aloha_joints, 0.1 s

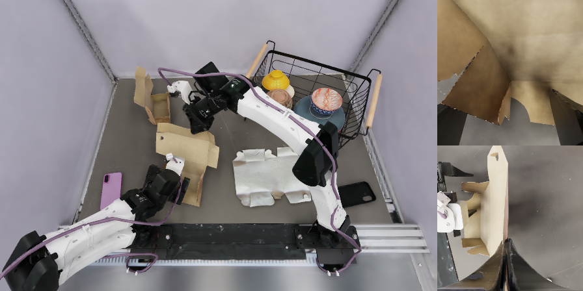R joints 48 123 123 -52 -28 -12, 301 129 218, 1 72 -69, 93 -26 -25, 2. L joints -43 44 11 -19 -27 -10, 179 236 32, 70 -3 -72, -29 -92 -25, 90. Camera -109 19 850, 48 3 -87, 0 -100 -4
[-0.745, 0.776, 0.199, -0.340, -0.472, -0.175, 0.98, 0.829, 2.140, 2.155, -0.911, -0.484, -0.206, 0.02]

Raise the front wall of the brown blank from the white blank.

[-0.744, 0.783, 0.200, -0.372, -0.464, -0.169, 0.99, 0.842, 2.124, 2.179, -0.927, -0.485, -0.168, 0.00]
